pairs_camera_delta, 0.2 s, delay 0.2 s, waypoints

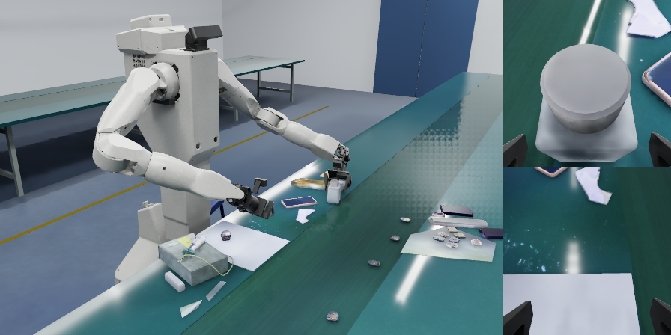R 43 166 1743, 45 33 83, 83 20 -53, 84. L 404 105 2197, -30 79 -53, -93 -12 34, 89. Camera 904, 0 -94 -34

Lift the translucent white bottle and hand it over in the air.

R: position x=+2 y=-2 z=-1 rotation rx=+0.1 ry=-0.2 rz=+0.0 grip=+1 | L: position x=+0 y=+10 z=-3 rotation rx=-0.3 ry=-1.2 rz=-0.4
